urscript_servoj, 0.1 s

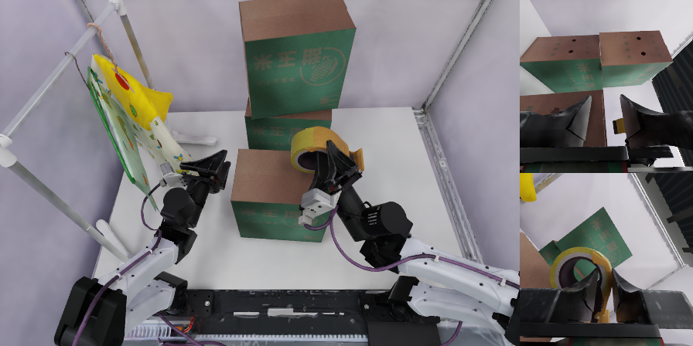R joints 56 57 34 49 19 -72, 256 -77 398, 74 53 41, -3 -59 81, 25. L joints -20 57 18 44 -7 -88, 325 170 262, 97 -23 7, -7 1 100, 54. Camera -147 24 953, 53 5 -85, 3 -100 -5
servoj([0.9846, 0.9980, 0.5917, 0.8612, 0.3320, -1.2538]) # right
rq_move(179) # right
servoj([-0.3473, 1.0001, 0.3077, 0.7758, -0.1221, -1.5429]) # left
rq_move(91) # left

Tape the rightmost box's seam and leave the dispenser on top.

servoj([1.0499, 1.1298, 0.5811, 1.0556, 0.3389, -1.3148]) # right
rq_move(255) # right
rq_move(90) # left
